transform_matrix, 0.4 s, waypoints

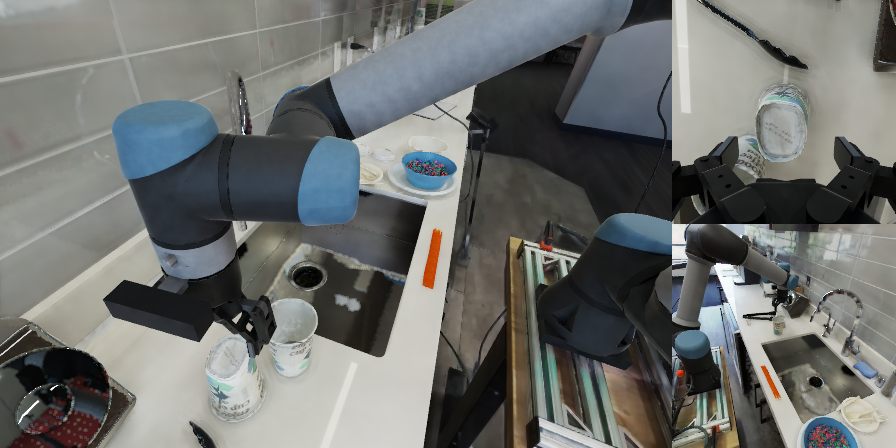R 523 371 138, 0 0 -100, 99 14 0, 85. Camera 306 551 532, 28 -74 -61, -92 -39 5
matrix: -0.139 0.990 -0.004 0.523 0.990 0.139 -0.001 0.371 -0.001 -0.004 -1.000 0.138; gripper: 0.085

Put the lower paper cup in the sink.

matrix: -0.154 0.988 -0.004 0.518 0.988 0.154 -0.001 0.374 -0.001 -0.004 -1.000 0.099
